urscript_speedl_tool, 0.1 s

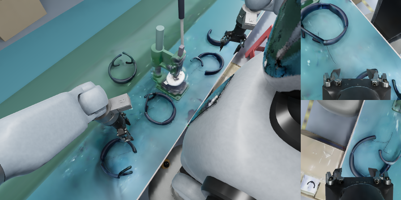R 405 637 660, 0 100 4, -96 -2 29, 70. L -89 672 229, 27 96 2, 26 -5 -96, 70. Camera 753, -1 87 50, 100 1 0

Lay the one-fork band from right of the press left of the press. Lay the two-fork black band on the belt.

speedl(in_tool([-0.003, -0.004, -0.002, 0.00, 0.00, 0.00]), a=5) # right
rq_move(82) # right
speedl(in_tool([0.211, -0.083, -0.005, 0.09, -0.30, 0.94]), a=5) # left
rq_move(81) # left
